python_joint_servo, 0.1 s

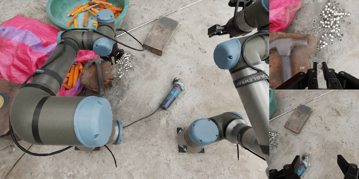R joints -73 -54 -111 -77 83 15, 376 -349 433, 50 1 -87, 0 -100 -1, 88. L joints -90 -81 -117 -73 91 -15, 399 155 198, 0 0 -100, 24 -97 0, 17. Camera -176 16 977, 45 1 -89, 2 -100 -1
right.servo_j([-1.271, -0.939, -1.934, -1.351, 1.453, 0.266])
right.gripper.move(0.088)
left.servo_j([-1.575, -1.415, -2.051, -1.275, 1.581, -0.256])
left.gripper.move(0.017)

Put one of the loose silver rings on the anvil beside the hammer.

left.servo_j([-1.393, -1.267, -2.095, -1.375, 1.588, -0.039])
left.gripper.move(0.000)
